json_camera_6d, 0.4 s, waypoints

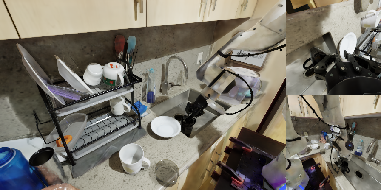R 265 139 831, -56 76 32, -80 -40 -46, 31. Camera 790, -2 -86 -52
{"arm": {"position": [0.265, 0.139, 0.831], "rotation": [0.218, 0.514, -0.830, -0.797, -0.397, -0.456], "gripper": 0.031}}

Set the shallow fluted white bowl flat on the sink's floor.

{"arm": {"position": [0.249, 0.135, 0.836], "rotation": [0.202, 0.503, -0.840, -0.781, -0.434, -0.448], "gripper": 0.031}}
